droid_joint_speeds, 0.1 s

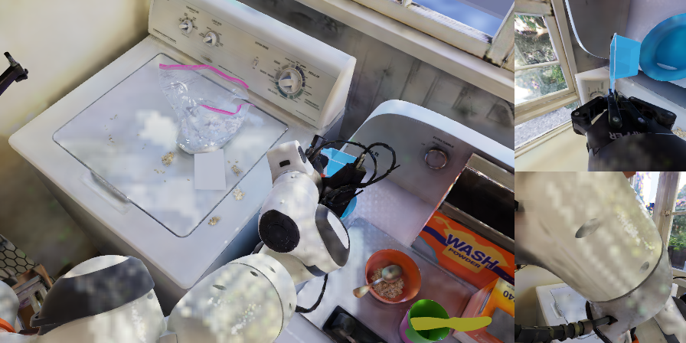R joints -51 50 44 -100 -104 201 -32, 738 37 161, 73 49 -48, -50 -10 -86, 5. Camera 293 -334 934, 33 43 -84, 80 -60 0

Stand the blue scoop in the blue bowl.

[-0.33, 0.14, 0.22, -0.06, -0.37, 0.16, 0.03, 1.00]
